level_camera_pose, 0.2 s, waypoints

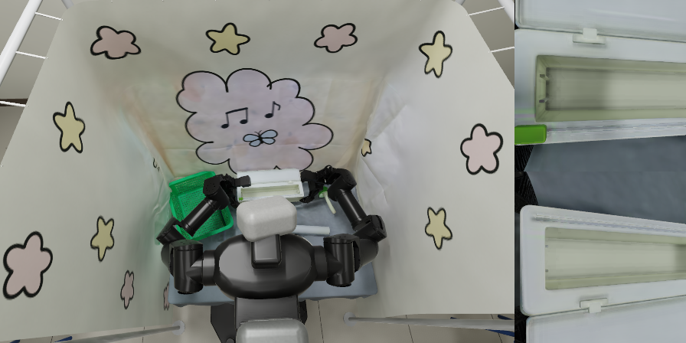R 239 1407 591, -50 86 -2, -8 -3 100, 89. L -76 1415 565, 34 94 5, 8 3 -100, 89. Camera 1447, 1 89 45, 100 -1 0
R560852398450586498492497600089 L481854391534594505508503400089

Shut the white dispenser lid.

R560858398450587497492499600065 L481859391534594504509501400064
